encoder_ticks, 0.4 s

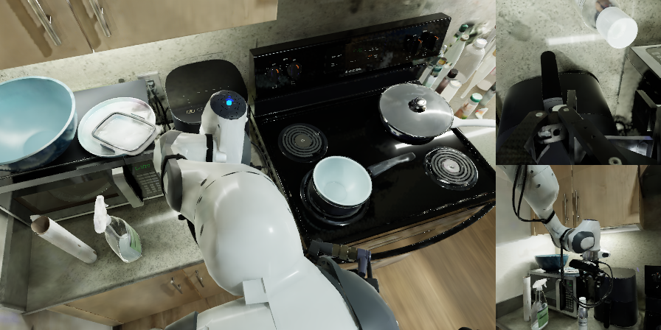R joints -11 10 -1 -121 18 146 -12, 630 -111 258, 31 10 -95, 19 97 16, 60. Camera 146 -1 1007, 48 -23 -84, -43 -90 0
1925,2160,2035,674,2249,3712,1914,60

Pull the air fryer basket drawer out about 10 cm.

1866,2246,2045,730,2341,3744,1770,60
